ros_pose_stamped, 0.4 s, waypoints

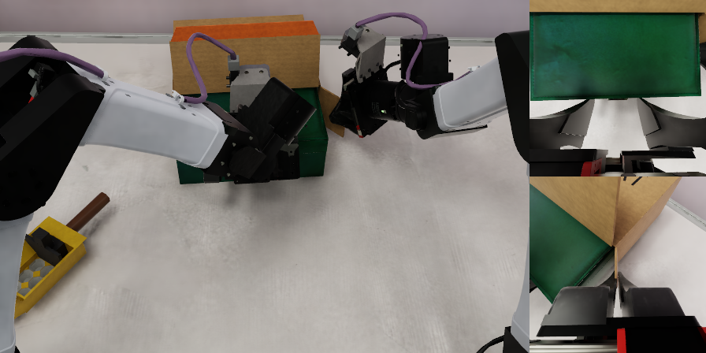R 479 -121 56, 61 67 -42, 74 -67 0, 3. L 371 16 51, 79 5 -61, 8 -100 2, 82. Camera -246 -5 699, 67 0 -74, 1 -100 1
right_pose: {position: {x: 0.4795, y: -0.1213, z: 0.0557}, orientation: {x: -0.771, y: -0.342, z: -0.491, w: 0.217}}
right_gripper: {position: 0.0029}
left_pose: {position: {x: 0.3709, y: 0.0162, z: 0.0513}, orientation: {x: -0.896, y: -0.041, z: -0.443, w: 0.006}}
left_gripper: {position: 0.0817}

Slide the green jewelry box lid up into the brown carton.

right_pose: {position: {x: 0.4794, y: -0.1215, z: 0.0556}, orientation: {x: -0.768, y: -0.342, z: -0.498, w: 0.215}}
right_gripper: {position: 0.0000}
left_pose: {position: {x: 0.3689, y: 0.0201, z: 0.0473}, orientation: {x: -0.899, y: -0.032, z: -0.437, w: 0.015}}
left_gripper: {position: 0.0820}
